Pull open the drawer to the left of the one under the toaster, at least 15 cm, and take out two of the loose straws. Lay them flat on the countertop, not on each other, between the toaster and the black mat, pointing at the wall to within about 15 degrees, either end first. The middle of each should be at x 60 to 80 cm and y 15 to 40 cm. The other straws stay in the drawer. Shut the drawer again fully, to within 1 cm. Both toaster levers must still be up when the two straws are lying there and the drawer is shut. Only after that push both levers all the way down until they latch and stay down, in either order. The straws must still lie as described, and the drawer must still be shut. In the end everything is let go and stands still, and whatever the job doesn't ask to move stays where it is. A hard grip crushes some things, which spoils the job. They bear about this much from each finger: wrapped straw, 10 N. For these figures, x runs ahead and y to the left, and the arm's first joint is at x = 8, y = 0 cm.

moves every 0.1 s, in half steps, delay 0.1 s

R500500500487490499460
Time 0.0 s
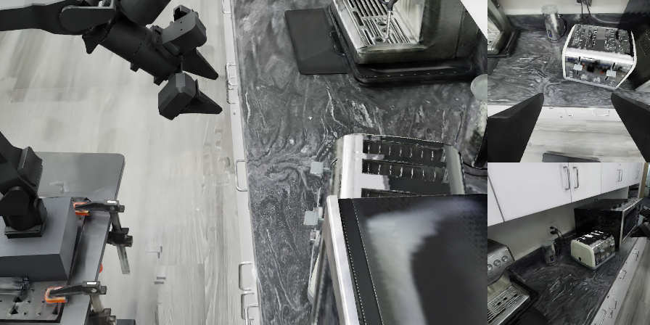C542 R489641446576565509510502400085

R500500500476480497460
R500500500481484497460
R500500500493494499477
hold
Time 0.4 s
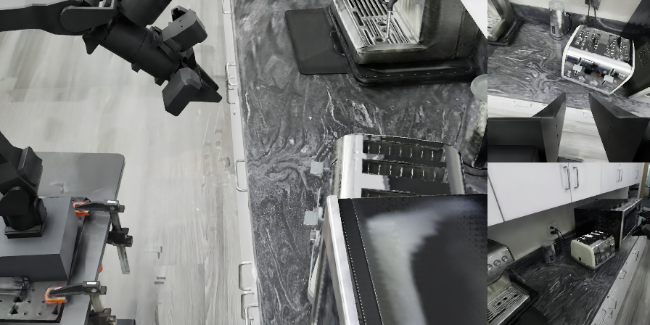C542 R489642446575565509519491402027

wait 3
R504502501
R510510506497496500500
R519520514493492499500
R530534521491486498500
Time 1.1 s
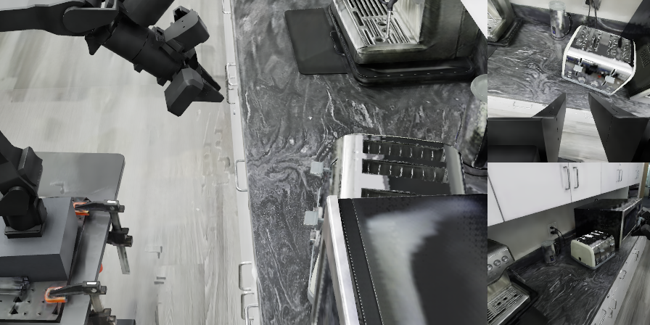C542 R491643448575565510521490403028

R537544530487482497500
R543554535484478497500
R544564547481474497500
R543574548480472496500
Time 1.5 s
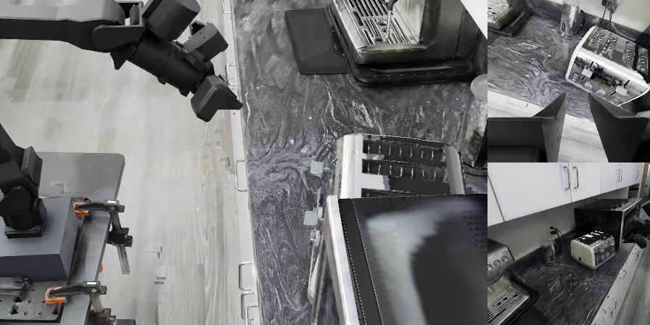C542 R499654454575565514535480409028

R538582554478470494500
R532590560477466493500
R524596564475466492500
R514600566474464490500
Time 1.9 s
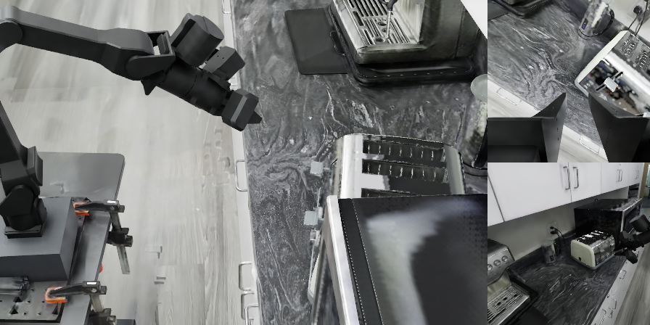C542 R506672466574564521553464423028

R504602565472464489500
R493602563474462488500
R481600558475462489500
R473594556474464488500
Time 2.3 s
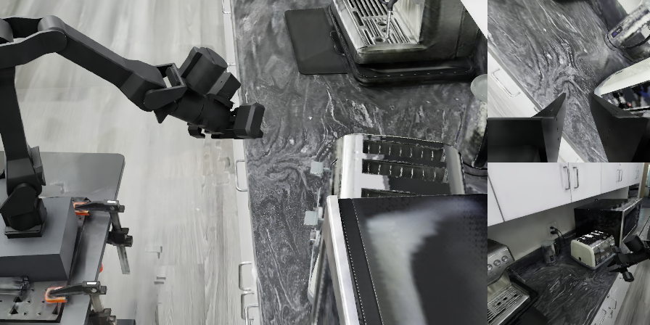C542 R505692479572563529567448447028

R465588552474464488500
R458582545476466487500
R451576537479468487500
R448568532479468487500
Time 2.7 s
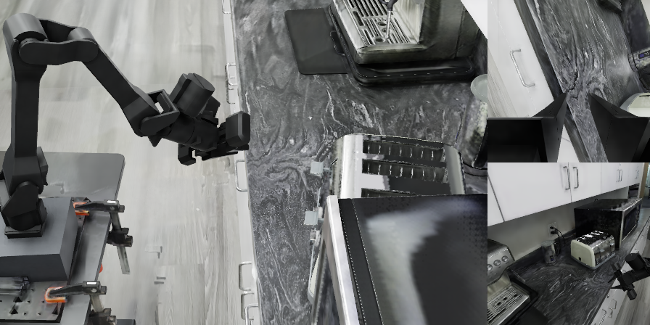C542 R496709488569562536572435474028

R449558527479470487500
R453548520482474487500
R457540516485478490500
R461532511487480491500
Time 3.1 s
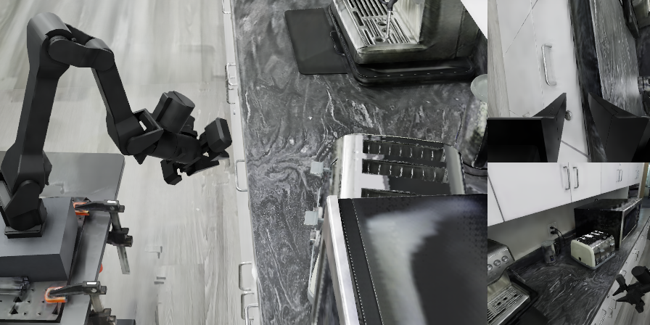C542 R488718493567561541569428493028

R467524508490484494500
R476516506494488495500
R487508502495494496500
R496504499
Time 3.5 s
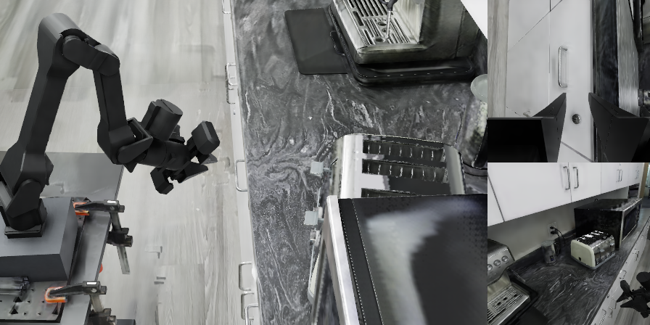C542 R482722494566561544566425504028

hold
hold
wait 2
R503502505
R517514517500500497500
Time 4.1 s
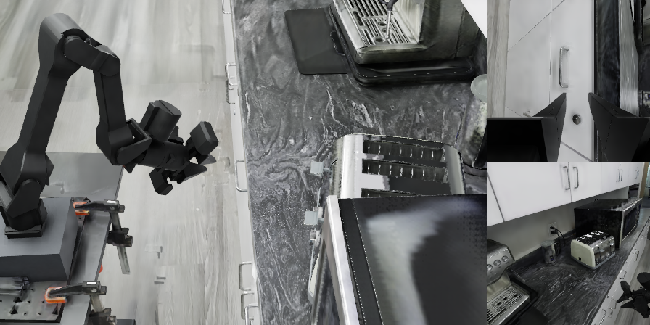C542 R482722495566561544566425505028

R534528535500500494500
R544542547499500492500
R549556553501500490500
R545566555502500489500
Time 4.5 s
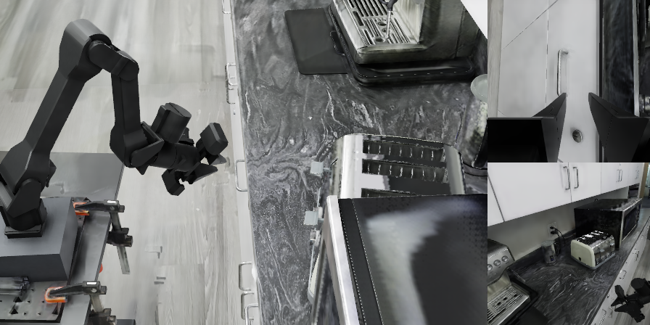C542 R489731503569558544562422506028

R537570551502500489500
R527566545502500491500
R518556531501500493500
R510538516
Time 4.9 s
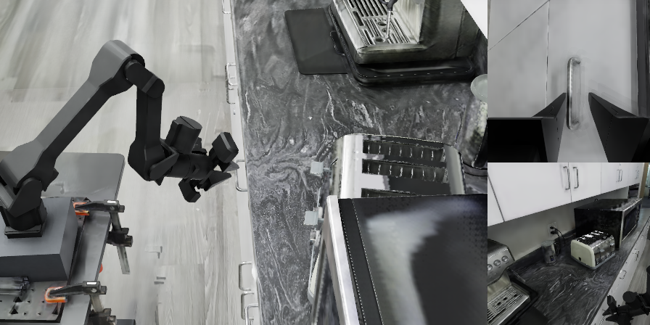C542 R494743511572554545558418505028

R505516507
hold
hold
hold
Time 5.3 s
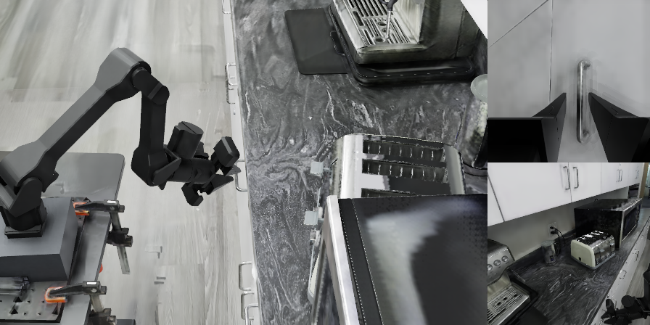C542 R495747512572553545557418505028

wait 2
R500500500500500500472
R500500500500500500472
R500500500500500500487
R498502499500500500494
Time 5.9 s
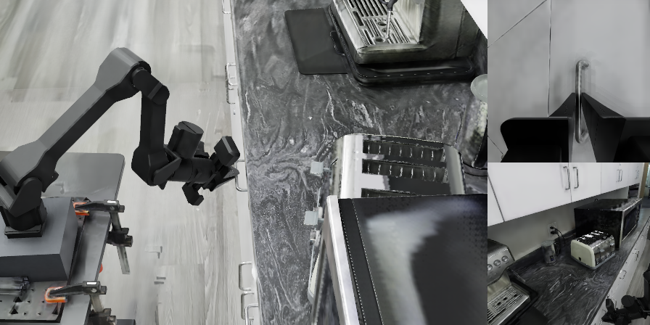C542 R495746512573552545556417505006

R498500499500500500494
R498502499499500502494
hold
hold
R496500499
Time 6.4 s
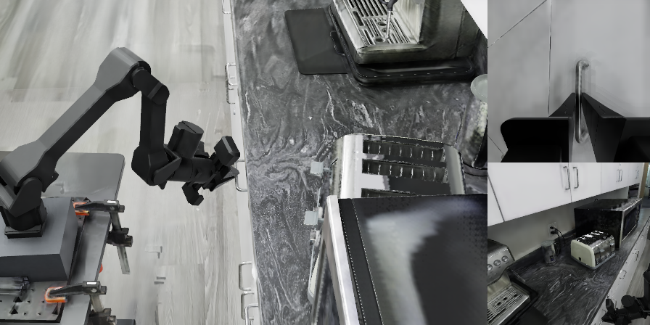C542 R495746512573552545556418505006

R489498498
R479500500
R472500499500500503494
R476498500
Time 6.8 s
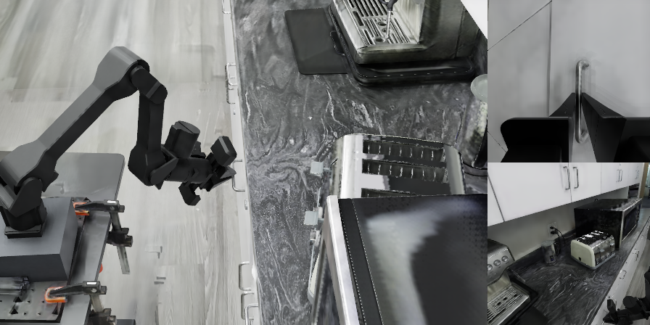C542 R492746512572553545557418505006

R474498499500500506494
R476500497
R470502498500500506494
R472498499499500504494
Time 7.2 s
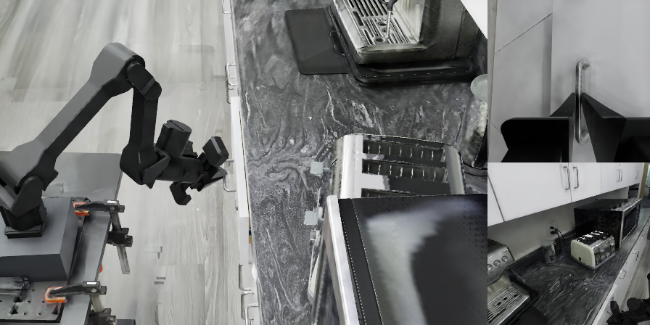C542 R488746512571555545559420505006

R470500501500500506494
R472500499
R480500499500500503494
R483498501499498504495
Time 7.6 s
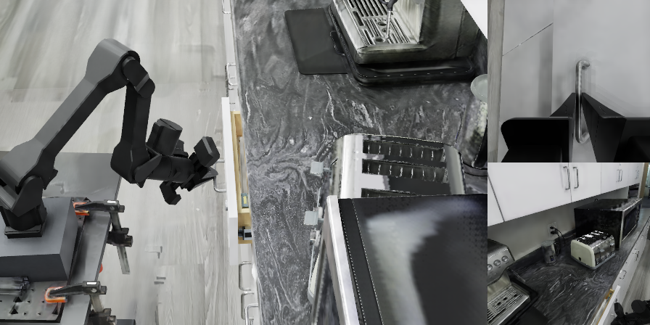C542 R481746512569557545562421505006

R483498501
R480502499
R482500500500500503495
R484500500
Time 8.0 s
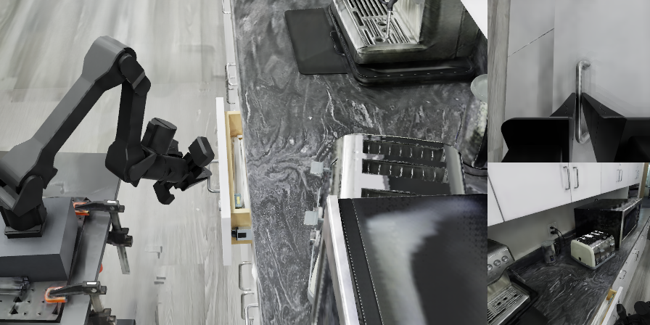C542 R479746511568558545563423505005

R486500501
R486500501500500503495
R487500499
R490500499
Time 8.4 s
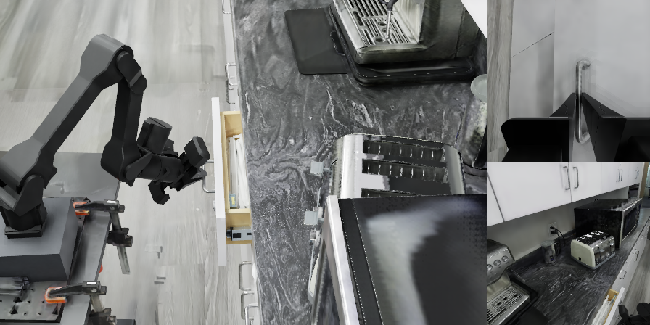C542 R476746511567560545565424505005

R490500499
R492500501499500502495
R492500501
R490500502
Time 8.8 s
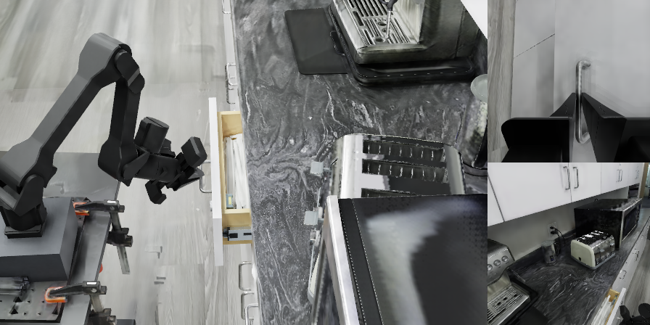C542 R474746511567560544565424505005

R489500501500500503495
R490500499
R490500499
R490500499
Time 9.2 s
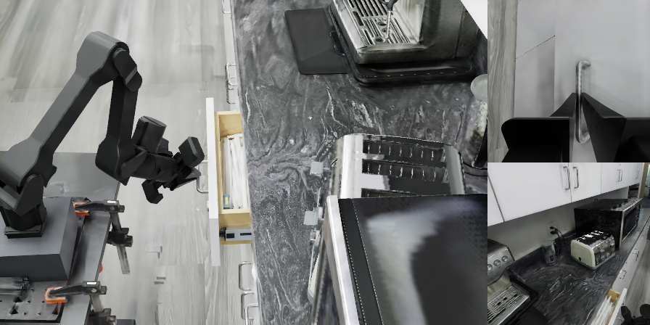C542 R472746511566561544566425505005

R489500501
R493500502
R497500500
hold
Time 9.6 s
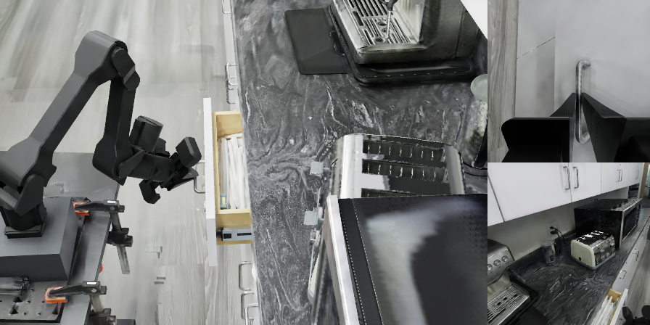C542 R471746511566561544566425505005

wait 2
R499500502499498502519
R500500500500500503519
R502500501502500501517
hold
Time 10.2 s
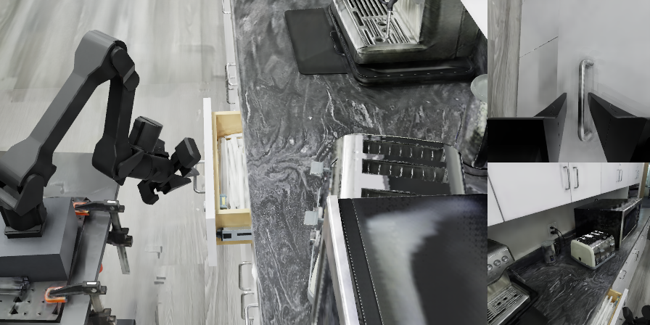C542 R470747510564563544567426507026

hold
hold
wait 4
R485476492
R475452486
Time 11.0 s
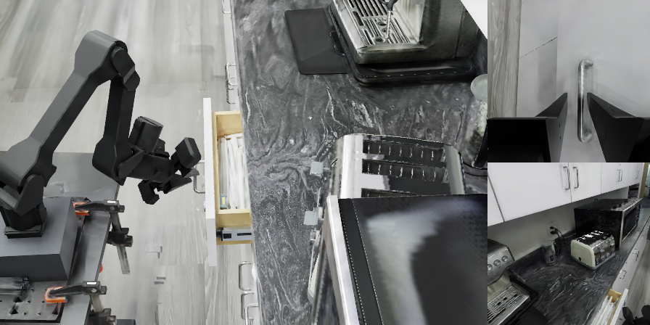C542 R470746511565562544567426506024

R487420481
R507400480499500502500
R520416480490506515500
R523448483482508527500
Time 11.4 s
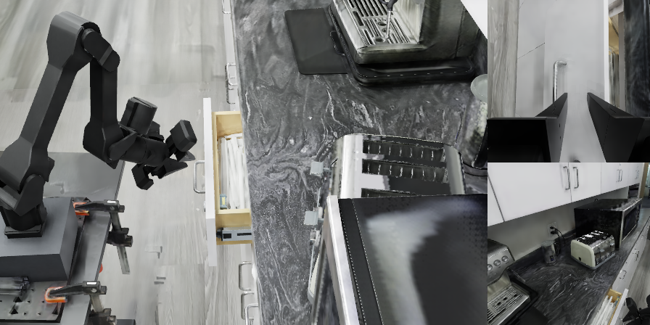C542 R470728507564564543569428506024

R532464485480512533500
R534468485480512533500
R535474493485510527500
R529488494486508522500
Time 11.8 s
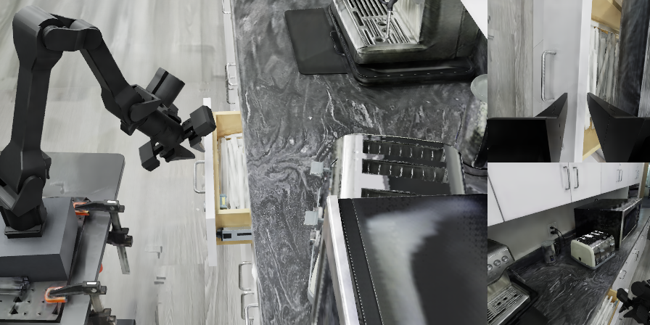C542 R476723504549583527584447510024

R528494498489506519500
R521496500490504515500
R521500500491504513500
R523502501491506516500
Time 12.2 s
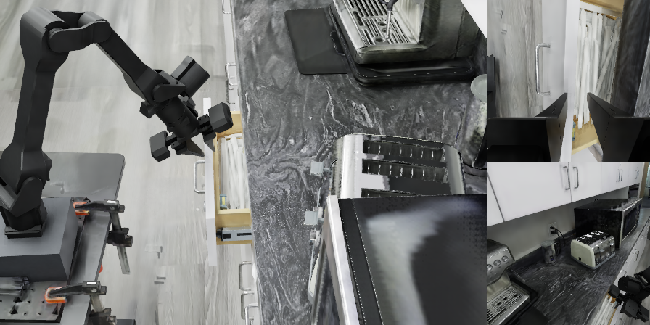C542 R480722504541589520589456510024

R528502501490508518500
R527502500491506516500
R525506498488506516500
R526508501487506518500
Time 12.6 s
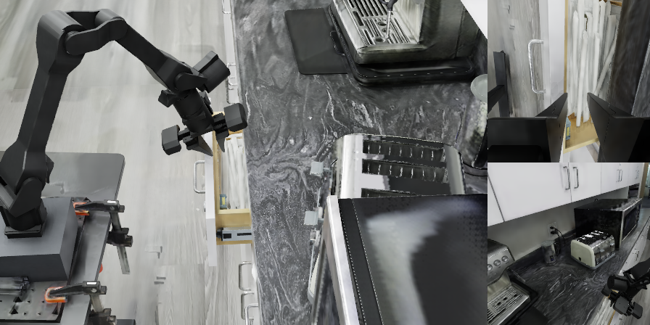C542 R486723504531595511595469508024

R527508502489506519500
R518506500492504515500
R511514499496502507500
R504524501
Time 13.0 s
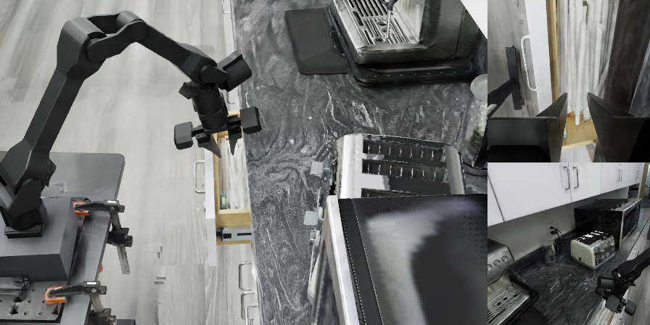C542 R490725504521598504597478507024

R503530500
R503526500
R496516499
R487508499
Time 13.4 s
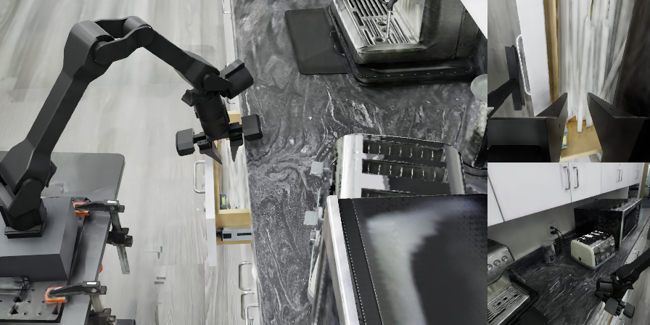C542 R490730504521598503598479507024

R483504498
R482500500
R476500500
R470500498500500503500
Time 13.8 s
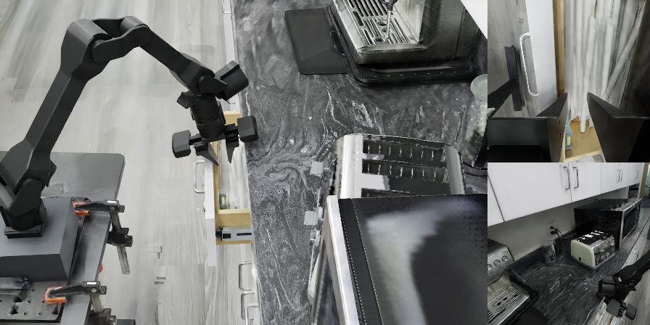C542 R487730503523597504597477507024

R469502499
R469502499502500507500
R469502499502500507500
R467502498502500507500
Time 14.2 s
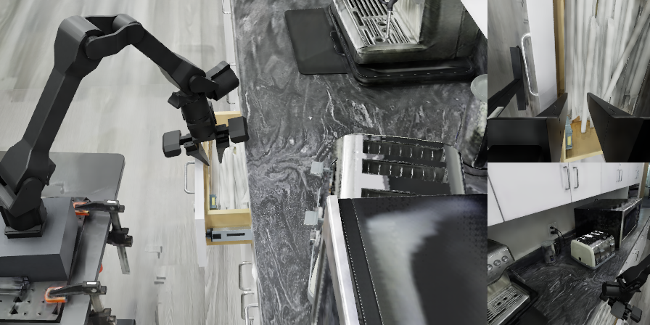C542 R482730503520598504598480506024

R467500498500500506500
R466502497499500507500
R466500499500498506500
R466502499502498507500
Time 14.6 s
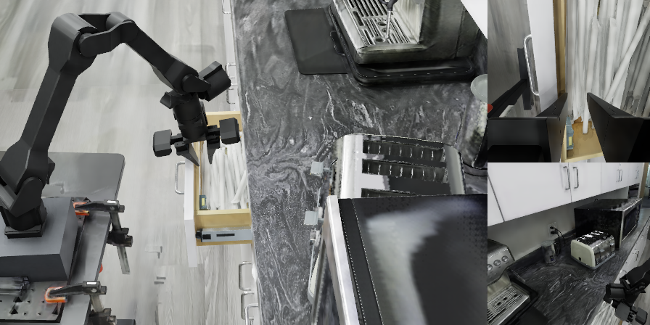C542 R476730503516599504598484506024

R477502499
R479502500
R474500499500500506500
R469500496499500507500
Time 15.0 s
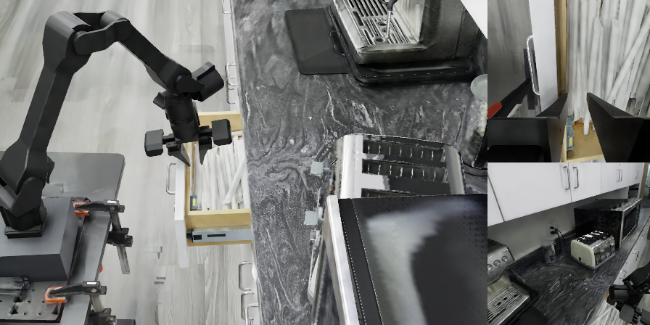C542 R472730502513599505599486507024

R466500499502500507500
R464502498502500507500
R464502498502500507500
R467502498
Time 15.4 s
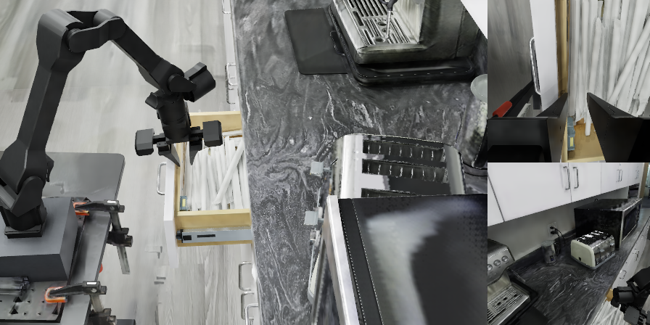C542 R465730502509599506599491506023

R467502498500498506500
R467500498501500508500
R467500498502500507500
R466500499500500506500
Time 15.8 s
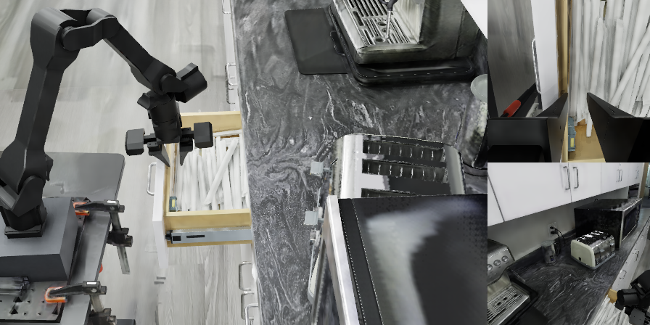C542 R459730502505600506600494506023

R464502498500498506500
R467502498500500506500
R466502497502500507500
R472502499502500507500
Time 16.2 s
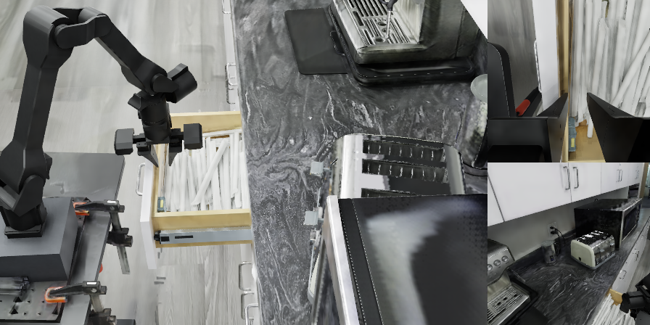C542 R453730501502600507600498506023

R472500499
R470500498500500506500
R474502496
R484500500
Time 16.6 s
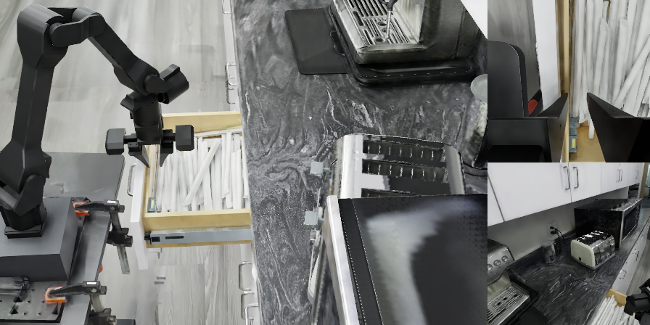C542 R448731501499600507600500506023

R486498501
R493494496
R501488496
R526466488503498503500
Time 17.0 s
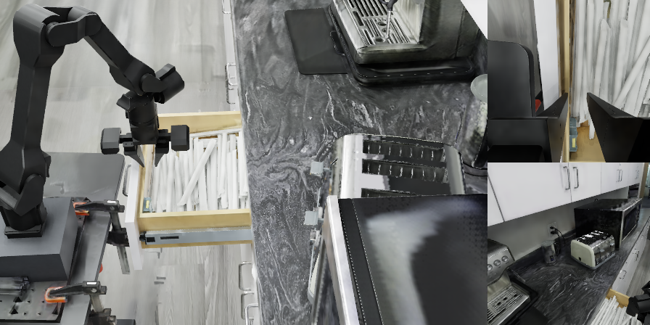C542 R446730501498600507600501506023

R549446484505496504500
R569426478505494504500
R575420475503494505500
R547448485503496503500
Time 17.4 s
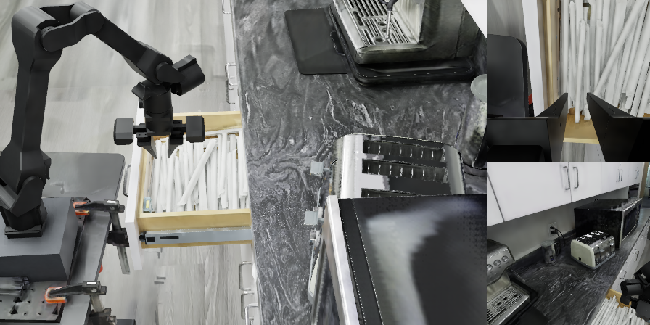C542 R456719497495599509600504509023

R514482493
hold
hold
hold
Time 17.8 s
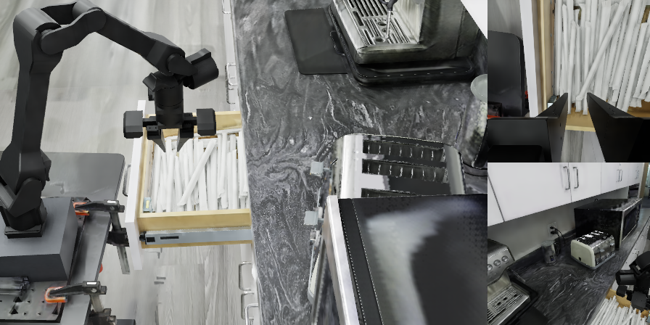C542 R460714496494599510599505510023

hold
R506514502500506500500
R522544508501522498500
R535580512501540496500
R540600509501550496500
R534594506501546496500
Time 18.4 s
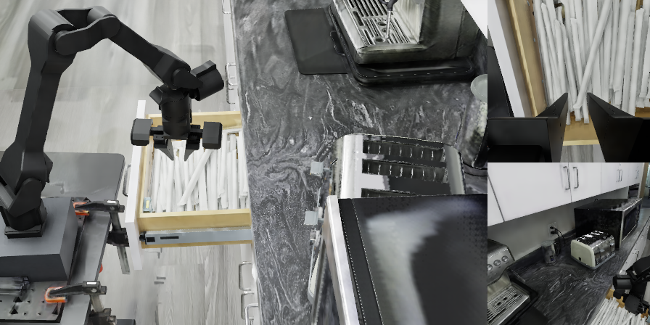C542 R465725497497599512600504492023

R520566501501532498500
R507528501501514498500
R502506501
hold
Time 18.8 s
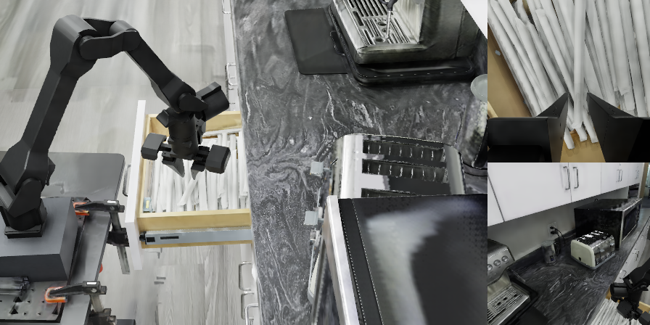C542 R468736498501599512596502473023

hold
hold
R502504501500500500493
R502506501500500500493
R503508503
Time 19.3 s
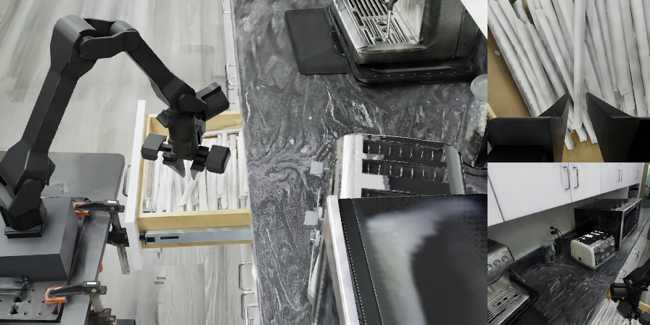C542 R468736498501599512596502473016

R505508504500500500505
R504504501
R503504503
R503508503
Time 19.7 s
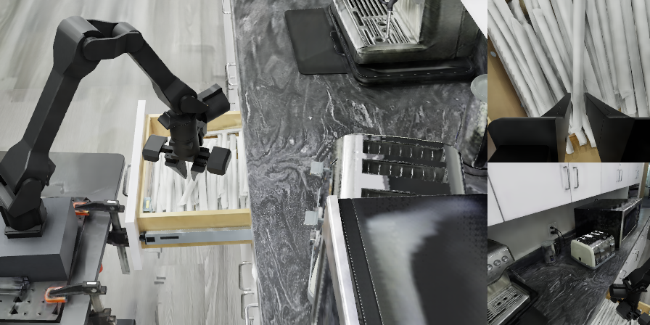C542 R469738498501599512596502473017

R505508504
R505508504
R503504503
R502506501
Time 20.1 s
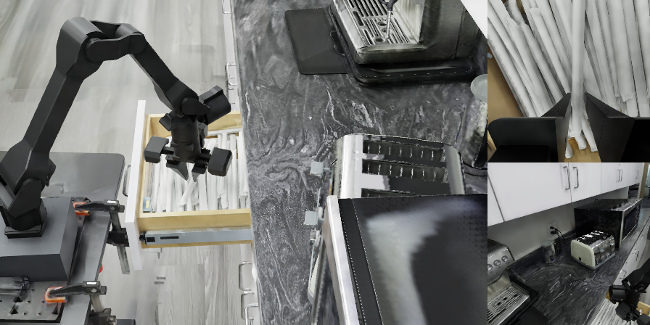C542 R469739499501599512596502474017

R502508501
R502510501
R502508501
R502506501
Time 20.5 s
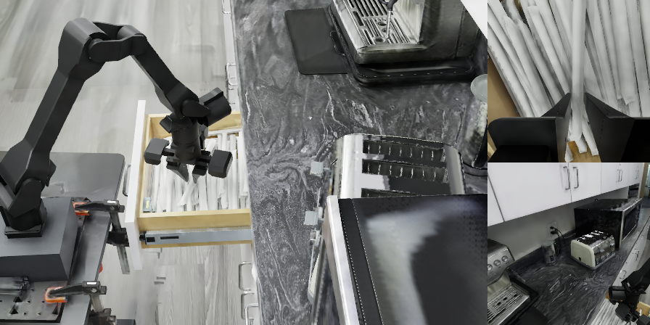C542 R469741499501599512596502474017

R502506501
R502506501
R502508501
R502508501
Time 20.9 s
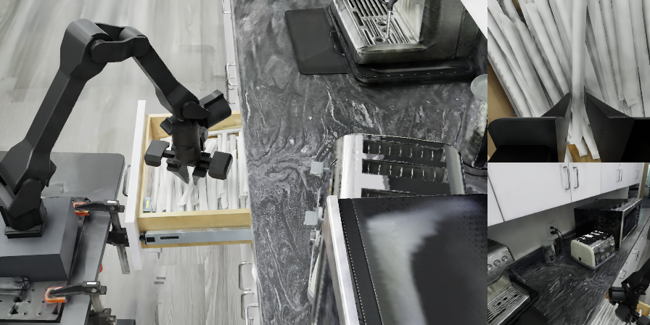C542 R469742499501599512596502474017

R502508501
R500500500
R500500500
R500500500
hold
R498500499500500500492
R498500499500500500492
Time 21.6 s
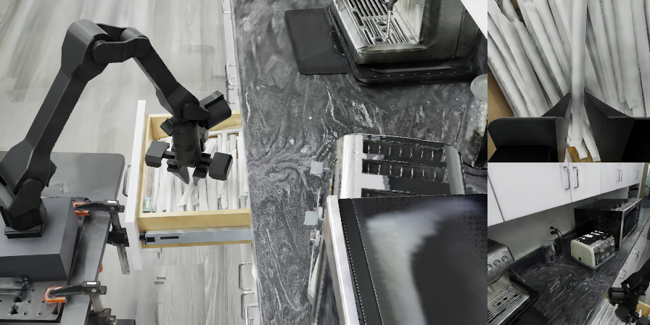C542 R469743499501599512597502474011

hold
hold
hold
hold
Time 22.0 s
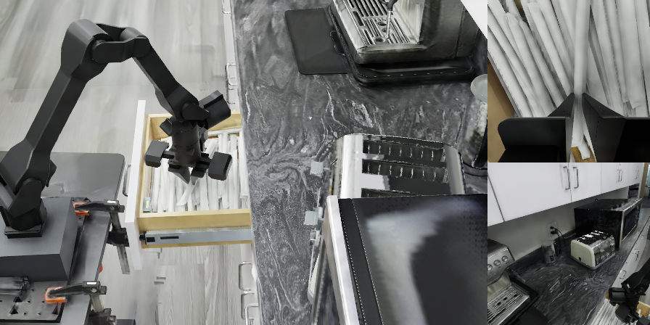C542 R469743499501599513597502474008

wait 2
R500478500
R500454500
R503430500500508500500
R503418503500516500500
R506414502500526500500
